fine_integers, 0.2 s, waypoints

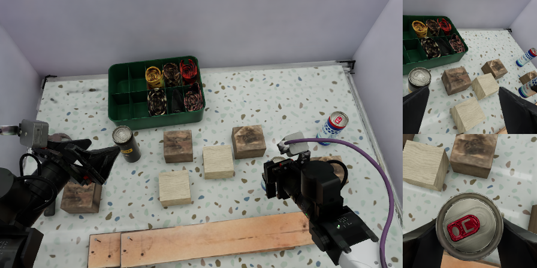R 327 -180 160, 80 31 -52, 36 -93 0, 53. L 314 218 316, 90 -42 -11, -34 -85 39, 85. Camera 49 -7 872, 47 2 -88, 2 -100 -1
32726,-17993,16018,-25527,-4683,-14276,5262,31352,21765,31643,20099,-249,16347,8520

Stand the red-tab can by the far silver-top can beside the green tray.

32997,-17903,17213,-25231,-4596,-14635,3473,31352,21764,31649,20097,-251,16349,8520
